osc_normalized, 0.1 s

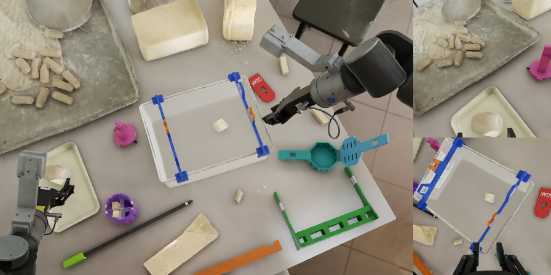R 429 -221 187, 22 40 -89, 46 -85 -27, 25. L 500 273 80, 68 -15 -72, -43 -88 -22, 70. Camera 181 27 968, 30 -12 -94, -38 -93 0

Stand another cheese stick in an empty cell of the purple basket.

[0.009, -0.070, -0.024, -0.017, 0.058, -0.021, 0.24, 0.000, 0.000, 0.000, 0.000, 0.000, 0.000, -1.00]
